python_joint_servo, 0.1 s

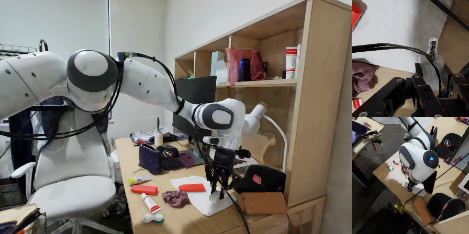R joints 12 61 -34 -62 24 101 150, 694 -113 66, -26 -5 -96, 23 -97 -1, 30. Camera 240 -503 426, 55 82 -14, 83 -56 2
arm.servo_j([0.210, 1.056, -0.586, -1.081, 0.418, 1.765, 2.620])
arm.gripper.move(0.030)

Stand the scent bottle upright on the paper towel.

arm.servo_j([0.209, 1.058, -0.586, -1.078, 0.417, 1.772, 2.620])
arm.gripper.move(0.000)
